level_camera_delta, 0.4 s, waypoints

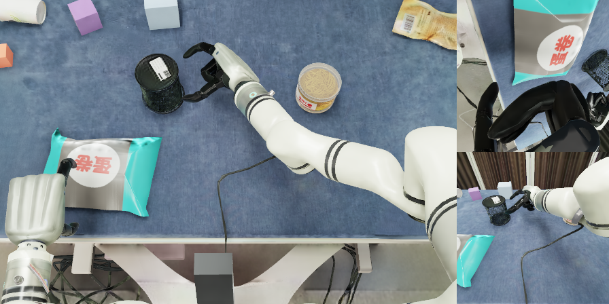R -78 774 496, -98 19 -2, -3 0 100, 88, tips -34 79 130, -46 155 135, -44 80 83, -55 83 62, -71 78 51. L -259 745 243, 44 82 37, -2 -40 92, 90, tips 32 76 131, 48 152 138, 49 78 90, 57 81 65, 73 78 54. Camera 850, 0 92 40, 100 0 0

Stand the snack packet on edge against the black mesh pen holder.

R514498500499500500508t500501500i500499500 L500500501500500500506t500501499i500499500
